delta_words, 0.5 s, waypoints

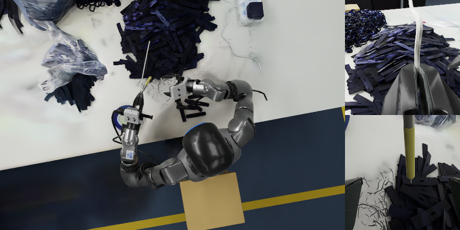R -22 940 173, -88 47 11, -14 -47 87, 63. L -110 867 124, 22 6 97, 98 -2 -22, 3. Camera 1112, 1 100 6, 100 -1 0

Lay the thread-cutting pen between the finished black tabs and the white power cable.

R left 3 up 3 near 1 tipleft 1 close 1 L left 7 up 4 away 2 tipaway 1 ccw 1 close 3
